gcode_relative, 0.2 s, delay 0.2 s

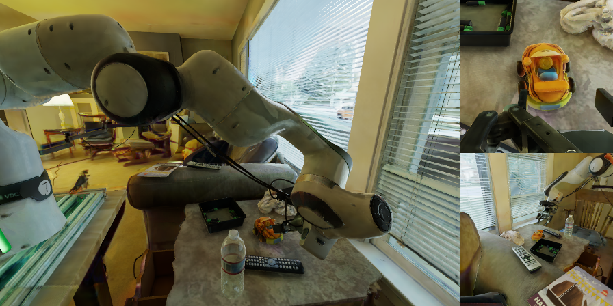R 684 10 104, -8 77 -63, 99 11 2, 74. Camera 362 -472 520, 24 93 -28, 97 -25 2

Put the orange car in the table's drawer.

G91 G1 X-0.2 Y0.1 Z0.7 A0.0 B0.0 C0.0 S73.6
